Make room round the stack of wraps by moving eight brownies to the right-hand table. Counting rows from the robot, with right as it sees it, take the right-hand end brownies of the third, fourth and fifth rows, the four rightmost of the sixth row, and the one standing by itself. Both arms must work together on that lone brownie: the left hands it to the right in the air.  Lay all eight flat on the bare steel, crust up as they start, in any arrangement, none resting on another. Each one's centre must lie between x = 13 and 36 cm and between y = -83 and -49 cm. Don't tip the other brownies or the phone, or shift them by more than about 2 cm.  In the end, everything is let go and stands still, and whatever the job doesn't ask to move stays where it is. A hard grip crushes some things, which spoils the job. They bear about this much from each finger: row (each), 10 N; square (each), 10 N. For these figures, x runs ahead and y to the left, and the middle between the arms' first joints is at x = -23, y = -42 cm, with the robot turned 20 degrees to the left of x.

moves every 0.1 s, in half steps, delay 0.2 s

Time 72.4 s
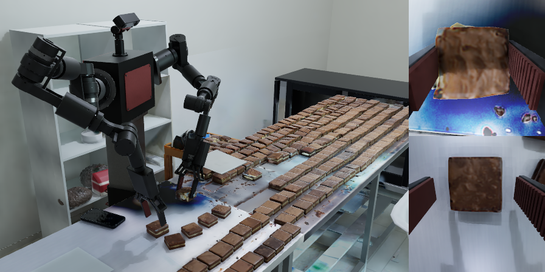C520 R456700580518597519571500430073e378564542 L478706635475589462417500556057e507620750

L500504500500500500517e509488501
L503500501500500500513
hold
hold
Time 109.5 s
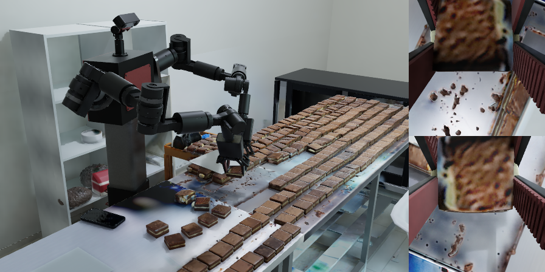C520 R530692660515586548596500470064e455603565 L531693666488588455404500527066e541612787

hold
hold
hold
L500500500500502500514
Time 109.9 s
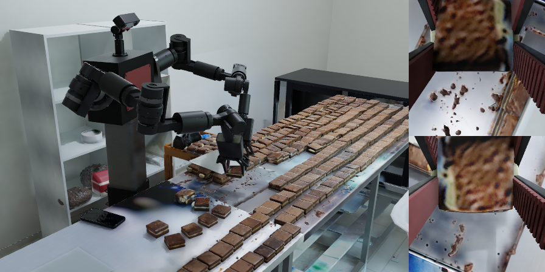C520 R530692660515586548596500470064e455603565 L531693666488588455404500527066e541612787

L500500500500502500514
L500502500500500500511
hold
hold
hold
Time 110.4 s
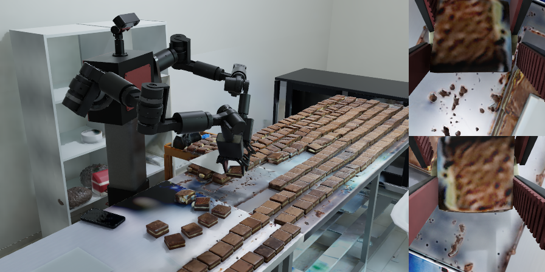C520 R530692660515586548596500470064e455603565 L531693666487588455404500528079e541612787

hold
L501488504
L502478510
L502472510
L505472509
L503472509
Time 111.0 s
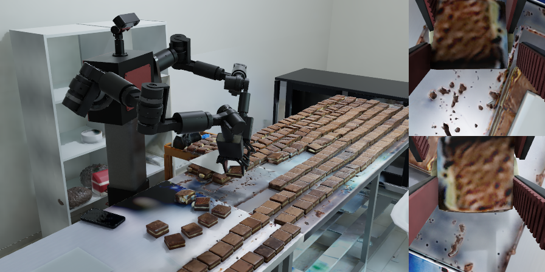C520 R530692660515586548596500470064e455603565 L531691667487588455404500528079e541612788

L504472511
L503472509
L505474509
L504486505
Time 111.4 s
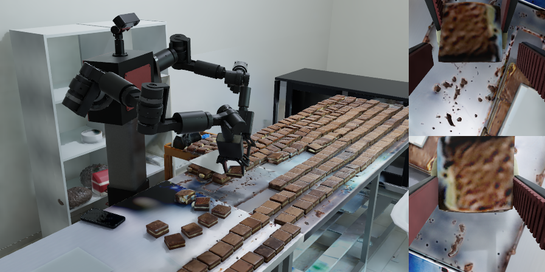C520 R530692660515586548596500470064e455603565 L531685669487588455404500528079e542609790

L503494501
hold
hold
R498500501e499502498
